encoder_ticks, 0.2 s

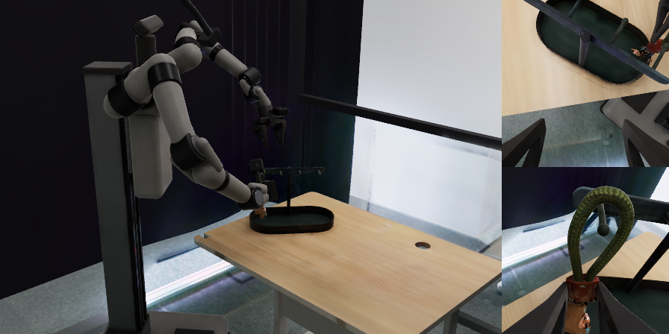R joints -35 35 -77 -83 20 -29 -33, 330 73 134, -11 94 -32, 97 16 16, 25. L joints -31 101 -43 -135 55 29 -26, 361 252 249, 28 -42 -87, -78 -63 5, 64. Camera 472 -1756 889, -9 94 -34, 100 10 0
1645,2449,1177,1108,2277,1716,1667,25,1699,3202,1564,511,2677,2372,1755,64

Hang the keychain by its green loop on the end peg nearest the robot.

1654,2428,1185,1124,2271,1725,1666,0,1698,3198,1568,515,2679,2379,1753,65
